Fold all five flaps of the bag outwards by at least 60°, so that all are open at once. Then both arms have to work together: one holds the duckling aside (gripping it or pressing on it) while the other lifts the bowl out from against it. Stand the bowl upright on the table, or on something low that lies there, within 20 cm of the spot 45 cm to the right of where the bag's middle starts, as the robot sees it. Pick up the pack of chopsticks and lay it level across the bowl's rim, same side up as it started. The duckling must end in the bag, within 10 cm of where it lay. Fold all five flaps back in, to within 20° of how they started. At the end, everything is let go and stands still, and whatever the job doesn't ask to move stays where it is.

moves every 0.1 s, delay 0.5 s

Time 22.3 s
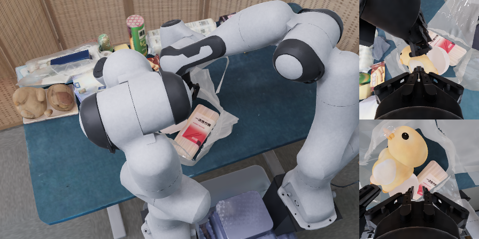C558 R509784439514592463598491516026e581659406 L484779445545586523517517403001e484645350

R500511496 L500504501
R499507498 L500502500
R499503499 L500502500
L500502500
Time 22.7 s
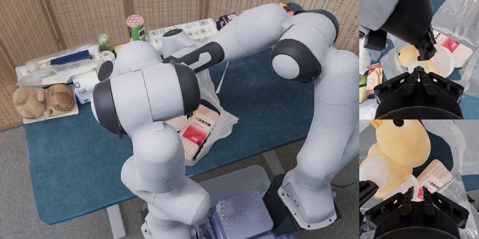C558 R510791436514592463598491516026e580660407 L485784446545586524517518403001e488646357

L500502500
hold
hold
hold
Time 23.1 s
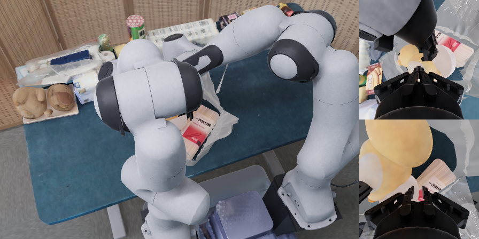C558 R510795435514592463598491516026e579661408 L485785446545586524517518403001e489646358

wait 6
R500500500500500500474 L500504499
R500500500500500500474 L500506499
R500500500500500500478 L500506499
R500500500500500500488 L500506499
R500500500500500500493 L500506498
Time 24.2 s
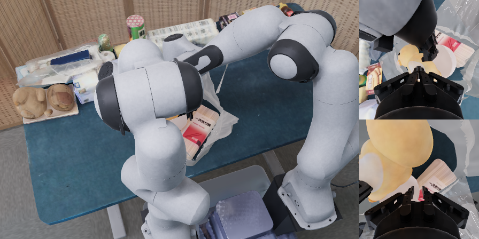C558 R510795435514592463598492516026e579661408 L485785447545586524517518403001e489646359

R500500500500500500493 L500506498
R502493496500500500493 L500506498
R504486493 L500506498
R506478488501500501493 L500506498
